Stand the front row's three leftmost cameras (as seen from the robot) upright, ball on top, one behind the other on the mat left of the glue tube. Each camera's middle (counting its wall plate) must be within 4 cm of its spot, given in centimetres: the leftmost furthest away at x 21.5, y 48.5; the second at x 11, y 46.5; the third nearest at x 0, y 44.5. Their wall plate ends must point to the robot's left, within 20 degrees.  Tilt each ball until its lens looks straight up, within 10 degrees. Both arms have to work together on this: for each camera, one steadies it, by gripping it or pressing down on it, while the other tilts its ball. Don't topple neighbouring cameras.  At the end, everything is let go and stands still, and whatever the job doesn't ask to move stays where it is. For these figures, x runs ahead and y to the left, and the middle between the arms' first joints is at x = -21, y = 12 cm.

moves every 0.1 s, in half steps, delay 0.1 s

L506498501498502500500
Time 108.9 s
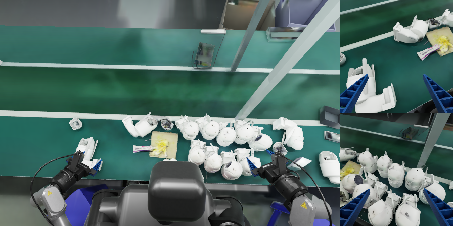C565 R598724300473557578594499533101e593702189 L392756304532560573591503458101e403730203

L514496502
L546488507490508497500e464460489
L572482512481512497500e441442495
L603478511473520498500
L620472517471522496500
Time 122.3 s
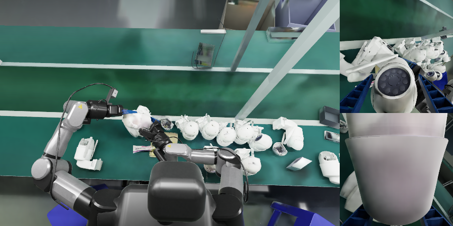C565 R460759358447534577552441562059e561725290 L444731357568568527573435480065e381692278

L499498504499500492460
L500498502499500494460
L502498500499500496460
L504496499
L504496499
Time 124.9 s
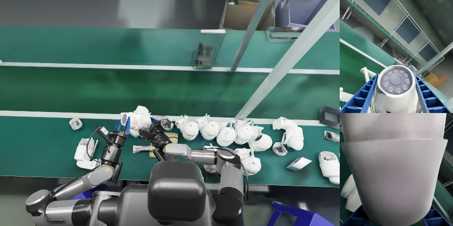C565 R460759358446534577551441562058e561725290 L438728349522495597571433480065e373706242

hold
hold
hold
hold
R500500500500500500540
R500500500500500500540 L500500502
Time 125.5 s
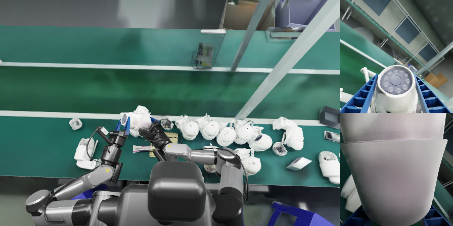C565 R460758358447534577552441562063e561725290 L438727349522495597571433480065e373706242

R501502496500500500538
R497502490500498500518
R510504482
R523506474
R534502457
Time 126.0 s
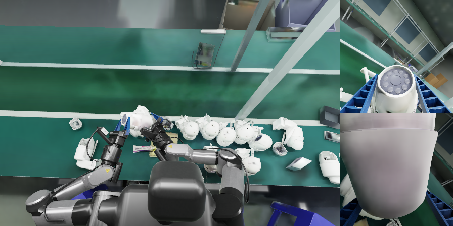C565 R463759358448534578552441561100e563725290 L438728349522495597571433480065e373706242

R542496443
R549486434494498499500
R557482431492500497500
R572478443481506497500 L496502501498498500490
R588484451471510494500 L492502499498498502490
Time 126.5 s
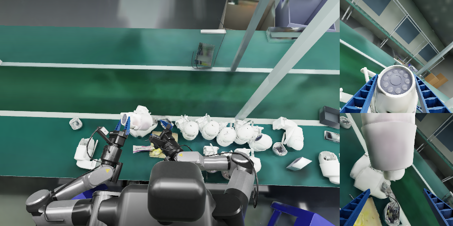C565 R480757343451542576553445564100e578721285 L438728349522495597572433481065e373705242

R604474467466516491500 L470506500495490509490
R611474474460518488500e560432497 L450512501490482514490
R614472479460518488500e560424493 L428518503485474520490
R616472481460520490500 L416518504483472525490
R618476479460520488500 L410520503483470525490
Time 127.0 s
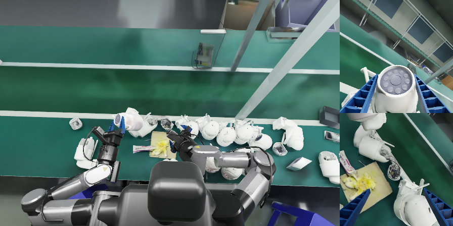C565 R510753335470573561560465572100e594705283 L423732350504507600582443501065e371701243

R616476475462520487500 L410520503484468527490e497486505
R607488460462522487500 L426526503482468527490e503516510
R599502445462522487500 L442528502484470527490
R591514428462520489500 L474540500481474525490
R587520418460522490500 L492550497480474527490
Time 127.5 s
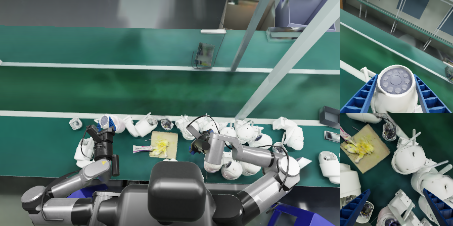C565 R537752323488593534571484568100e604688276 L405740350472521594589469533065e374705248

R586524411460522490500e526484458 L510556497479474525490
R584524413460520490500e526486456 L514558498480474527490
R570524423467516493500 L516548500485480522490
R558520439473514494500 L514538500488484518490e557570520
R533512461483508496500 L506524499492490511490e540550500
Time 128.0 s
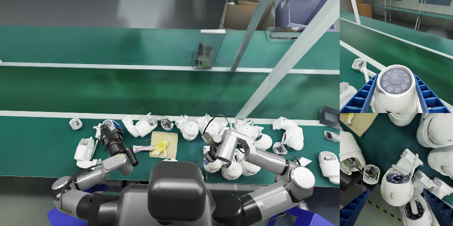C565 R557758303499600504581499558100e610683267 L407752349448526582584497554065e385725257

R517508479492504497500 L502514498496496503490
R504506487 L496502499
R501504492
R497502494
R495502495
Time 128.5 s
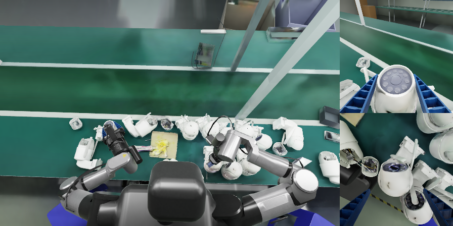C565 R559758300501600501583499556100e611682265 L407754349447527580583498556065e390730258

R495502497
R495502497
R495502497
R497502496
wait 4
R500506500 L502504502
R500512500 L502506502
R500534498 L507520505
R501552496500498500500 L509530507e524528484
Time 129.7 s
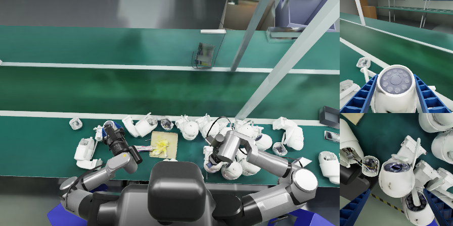C565 R559761300500600501582499557100e611684265 L407756350446526580583499556065e391731257

R501556492 L511534506e527532480
R501554494 L507536503502498500490
R501548496 L505530503
R501542496 L504524501
R502528500 L504514499
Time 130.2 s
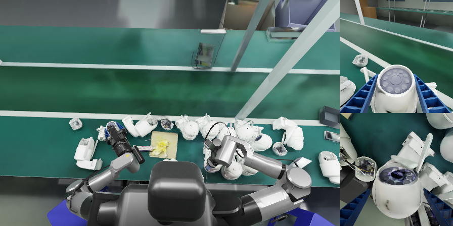C565 R559774299500600500582499558100e610689265 L408763351446525581583499556065e395736255

R500516500 L504508499
R500506502 L504504499e506508489
L504504499e506508489
L502504500
L504504499
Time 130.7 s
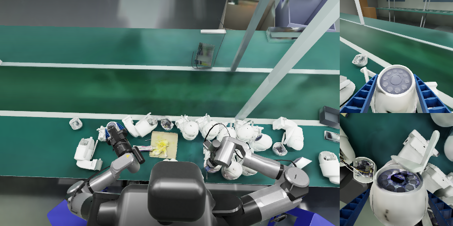C565 R559776299500600500582500558100e610691265 L408763351446525581583499556065e396737254

L504504499
L504504499
L504504499
L502502500
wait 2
R500500500500498500460 L502502500498502498519
R500502500500498500460 L502502500498502498519
R500500500500500500460 L498496498500500502516
R500500500500500500460 L495488497
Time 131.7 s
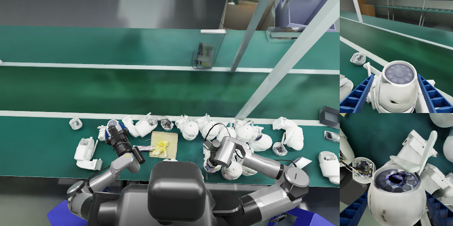C565 R559776299500600500582499558091e610691265 L409763351447526581583498555082e395737254

R500498500500500500460 L501472494
R500496500 L503454493
R498488500500496500490 L520444497498508500500e501502492
R496482501500494500490 L536444501498516500500e501502492
R489478510502482500490 L564470507493530497500
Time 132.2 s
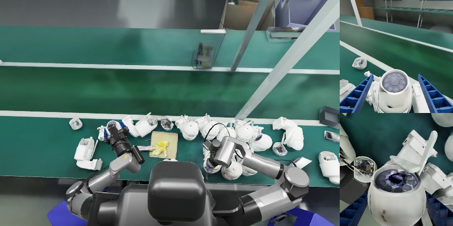C565 R558775299500600499580500559091e610691266 L414753350452526583586500550082e394736254

R484480514502472500490 L585488514490542499500
R470486517502460502490 L602498519488550502500
R466492519500452500490 L610504522488554502500e482478513
R470496518500450500490 L610504522488556502500e480476517
R475498520502450500490 L606504521490554501500
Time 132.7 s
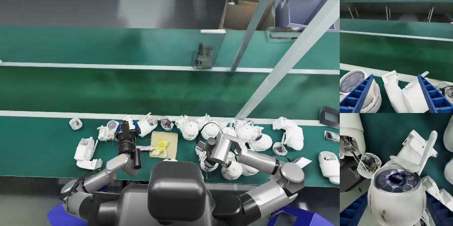C565 R553773301500600499557501582091e607693270 L438754354488536592599502512082e391732256

R488498518502450500490 L604502523490554501500
R497496521502448500490 L606506521488554502500
R503498520502452500490 L588500521492544503500
R503500518500456500490e498506500 L571498518494536503500
R504504512500468500490e500510498 L542498512496522503500
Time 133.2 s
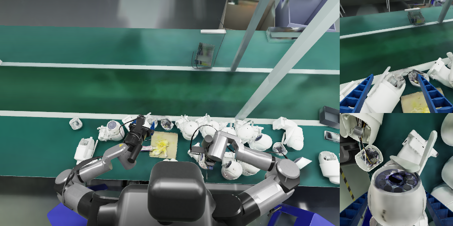C565 R551773306501600500510500600091e605694274 L466757359531546583593501464082e387723266

R501508510500478502490 L520496509498510502500
R501512508502488500490 L507500503
R501512506
R500508500
R500504502
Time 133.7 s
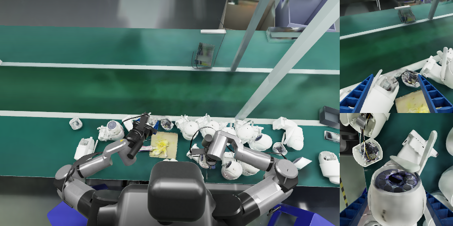C565 R552776307501600500500500600091e605696274 L469756360535547581592501460082e387720270

hold
hold
hold
hold
R498500502500498502514 L504500497502502500500
R498500502500498502511 L509500493502504500500
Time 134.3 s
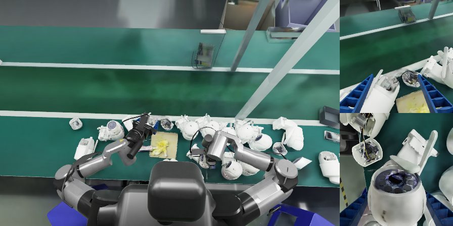C565 R552776307501600500499500600091e605696274 L469756360535546582591502460082e387720270

R498494502500500502510 L528506474500514498500
R502488502 L548508459499524496500
R502466502 L568514439501536496500
R502448502 L582516425503544493500
R499420510500502502500 L589520418501548494500
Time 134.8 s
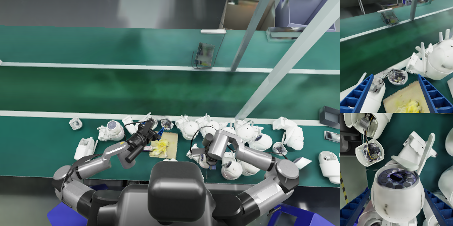C565 R551771306500600499499501600100e605693274 L483757348557542571578500437082e386718270

R500402514499504504500 L589520418501550496500
R498388529499510510500 L590516422503552495500
R497384535498514514500 L590514422503552493500
R499396535498514514500 L590514422503550493500
R498412531498512512500 L591514420503550493500
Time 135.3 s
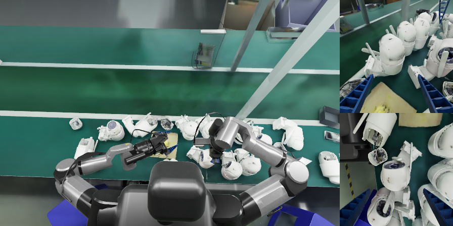C565 R550745311490599495508506599100e606683274 L506762327585537538542499409082e390714278

R499444520499508506500 L591514420503550495500
R500470514501504504500 L590514422503548495500
R499488504e500478498 L575512434503540495500
R500494502e501476496 L561510447502532498500
R504496501 L536506470502520500500
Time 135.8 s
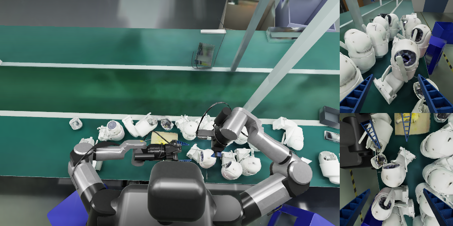C565 R550738313486599494512508599100e605679275 L526765309594533505505500400082e401710293

L520502485502510500500
L507502495
L503500495
hold
hold
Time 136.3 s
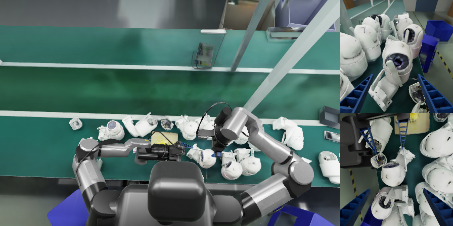C565 R550737313486599494512507599100e606677274 L529765307594533501501500400082e407710297

hold
L510502497
L518504495
L540510496
L554516498
L556516496
L548514499
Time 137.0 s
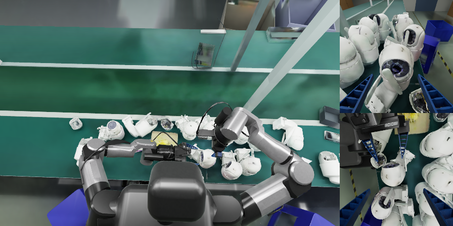C565 R550737313486599494512507599100e606677274 L537768307594533501500501400082e412713298

L532510499
L520506501
L508502503
hold
hold
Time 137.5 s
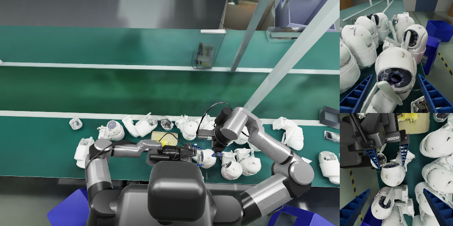C565 R550737313486599494512507599100e606677274 L543770307594533501501500400082e418716299

hold
R500500500500500500485 L502498500500500500460
R500500500500500500485 L502500500500500500460
R500500500500500500491 L502500500500500498460
L500500500500500500460
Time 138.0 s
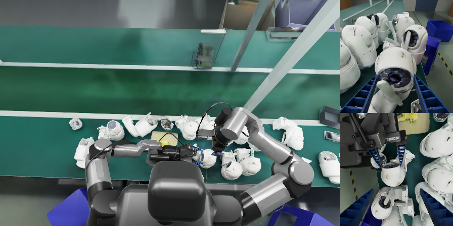C565 R550737313486599494512507599087e606677274 L543770307595533501501500400064e418716299

L500500500500500500460
Re500488498 L500500500500500500460
Re500486498 L498496500
L498492500
L490476499
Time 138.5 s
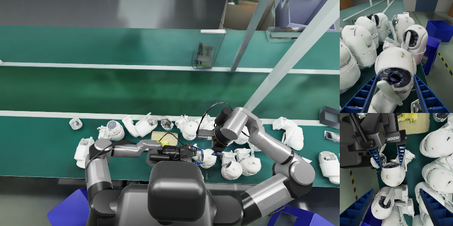C565 R550737313486599494512507599086e606676274 L543770307594533501501500400064e417716299

L484458498
L462438504497500494490
L443428508495498491490
R494504499500500502500 L419426514492496489490
R488508498503502504500e503488492 L407424514490496489490
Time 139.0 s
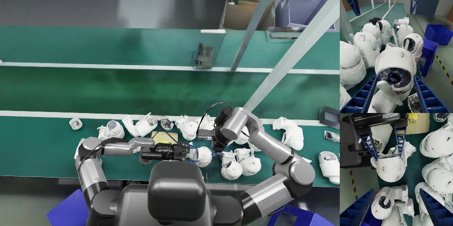C565 R550737314486599494512507599086e606676273 L533758308595530501502497400064e407708297

R462526491508508515500e515494476 L400428519490494489490
R441540486512514525500 L399428517490494487490
R420562479515520536500 L395444515490492487490
R405572475520522542500 L391460516490490487490
R404574468517520544500 L386488519488486490490
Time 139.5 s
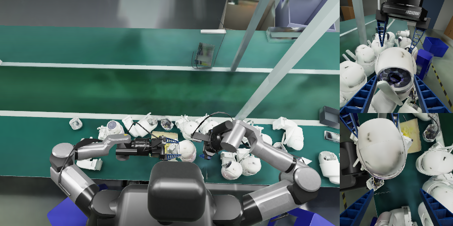C565 R532748313461591514526497597086e610678266 L504741312598519505508486401064e386693284

R406572465513518547500 L384504519488484488490
R415566470512514551500 L379516518488482488490e457502427
R417562470508510553500 L379516518488482488490e466504432
R423560473506510554500e500610462 L395516515489484492490
R424558477506510556500e488626457 L413514513491486493490
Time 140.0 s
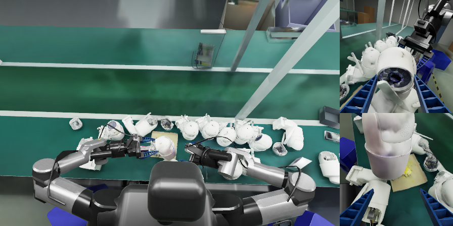C565 R511761310430565530538497593086e613690258 L477744316598511516519476405064e376691270

R437550483505510548500 L449504508495492493490
R449544483504508538500 L472502504497496496490
R466526491502504524500 L492496501
R483518492500502512500 L498496500
R492504499 L502496498
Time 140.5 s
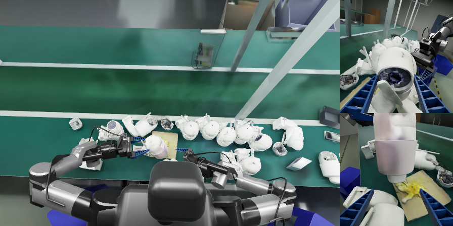C565 R499770307415537538543506590086e609711252 L467746318597509521523473407064e374690266

R495502497 L502496498
L502496498
L500496500
hold
hold
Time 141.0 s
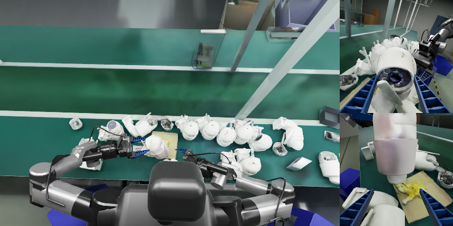C565 R498771307415536538543507590086e608713252 L467745318597509521523472407064e374690266

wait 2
R492502503
R485506506
R460516518501498504500
R441524527501498508500
R432522530503500508500
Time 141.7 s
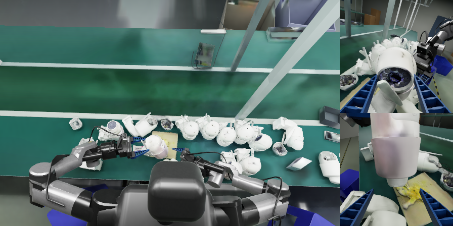C565 R491774310414533538542507590086e604719255 L467745318597509521523472407064e374690266

R434518530
R443508527
R451502523
R468498517e476516518
R481498511e486506516
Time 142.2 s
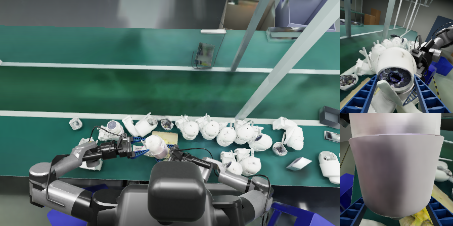C565 R478776316413531538543508590086e594730258 L467745318597509521523472407064e374690266

R493500505
hold
hold
hold
hold
R500500500500498500460
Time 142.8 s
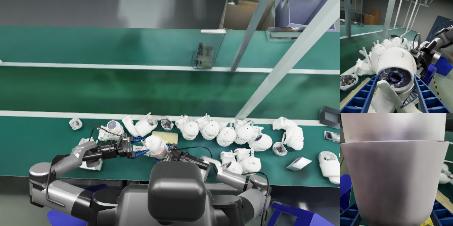C565 R477776316413531538542507590086e593730260 L467745318597509521523472407064e374690266

R500500500500498500460
R502502502500500500460
R502502500500500500460
R502502500500500500460
R502502500500500500460
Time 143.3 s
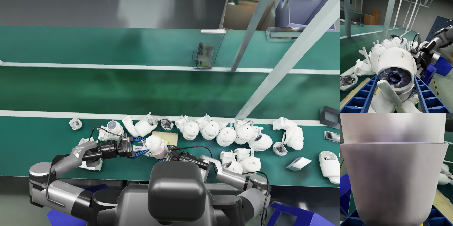C565 R477776316413531538542507591062e593730261 L467745318597508521523472407064e374690266

L500500500499502504490
L500498502497502510490
L500492502497506523490
L501488504495508533490
L503484506495510537490
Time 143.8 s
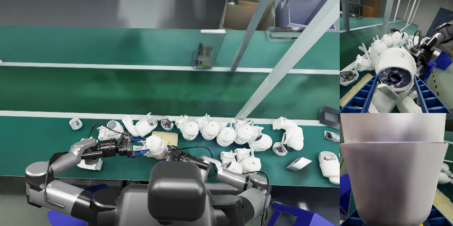C565 R477776316413531538542507591062e593730260 L467745318596520518523471407064e374684266

L503484506496512539490
L505484507496512539490
L505484507496512539490
L507484507496512539490
L507484507497512537490
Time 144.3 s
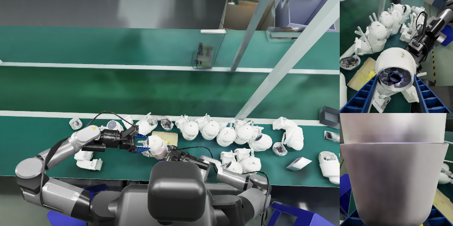C565 R477776316413531538542507591062e593730261 L468741319583556505524472407064e378670270

L509486509497512537490
L509488509498512539490
L512488510498512539490
L512488510496512539490e544486554
L512488510495512537490e551488559
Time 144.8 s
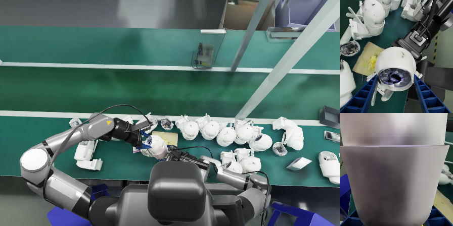C565 R477776316413531538542507591062e593730261 L470739319562579494524474406064e385664280

L516488512497512537490
L516490512495510537490
L516492512495510537490
L518494512495510537490
L518494510497510537490
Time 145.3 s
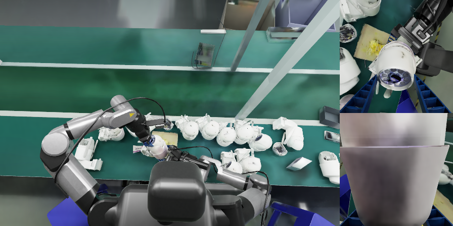C565 R477776317413531538542507591062e593730261 L473737321527595482523476406064e403659295

L514496510500508524490
L511496508500504514490
L507498507
L507498507
L505498505
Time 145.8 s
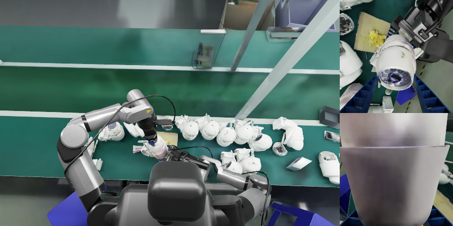C565 R477776317413531538542507591062e593730261 L474737321513597479522477405064e415657300

L505498505
L505498505
L505498505
L505498505
L505498505
L503498506
L503500504
L503500504
L503500504
L501500504
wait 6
R498498498500500500540 L500500502
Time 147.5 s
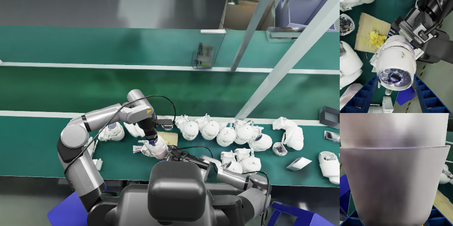C565 R477776317413531538542507590062e593730260 L475737321514597480523477405064e415657300

R498498498500500500540
R500498498500500502534
R502498500502500502514 L495502495
R519506493 L495502495
R536512487 L497502496
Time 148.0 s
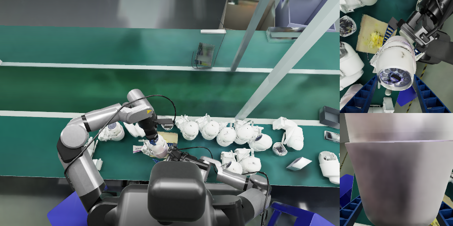C565 R478777315413531538542508590100e595728259 L475736322514597481523478405064e415657300

R557506477 L497502496e506488497
R568494470 Le508488497
R585484471497500494500
R593478472494502489500
R607470486492506473500 L495502497
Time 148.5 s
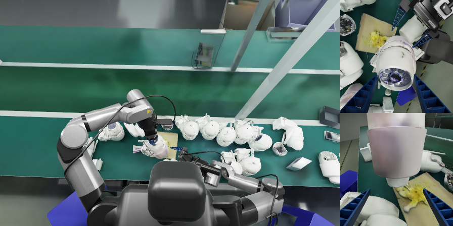C565 R494776309414534538542508590100e604717255 L475737322514597481523478405064e415656299

R616468493486508462500 L491504493
R624460502485508454500 L471512482501494504490
R628460505484508448500 L451520471503490508490
R629456511486508445500 L427526456503488510490
R627456512486508445500e495368493 L416530450505486509490
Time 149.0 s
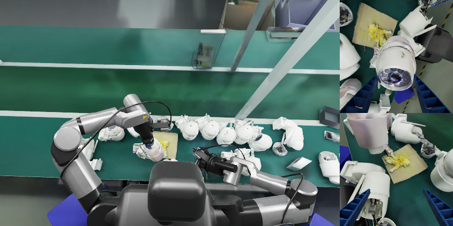C565 R528769307441573534552503585100e615683250 L466740316511598483529481406064e407655295

R626458502485508450500e491398479 L409534445506484511490
R623458498483506454500 L411534442504484512490e423516447
R620468480480506458500 L413530456503484510490e430522450
R619472470478506463500 L414530468503484510490
R621478456477506465500 L419524500506482511490
